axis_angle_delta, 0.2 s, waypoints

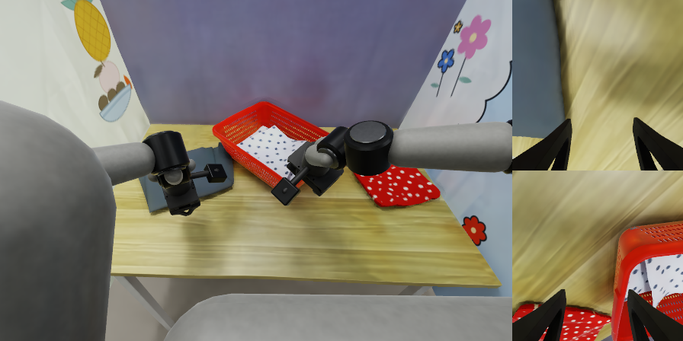R 465 -62 147, 31 -3 -95, 70 69 21, 51. L 446 242 83, 17 7 -98, -89 -42 -19, 52. Base. Camera 63 58 595, 70 1 -71, 1 -100 0

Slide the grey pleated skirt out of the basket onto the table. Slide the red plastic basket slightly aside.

right position: 0.0 0.0 0.0; rotation: 0.60 -0.53 -0.59 0.1; gripper: 5.2
left position: 0.0 0.0 0.0; gripper: 5.2
base: 1.0 -0.1 -0.1
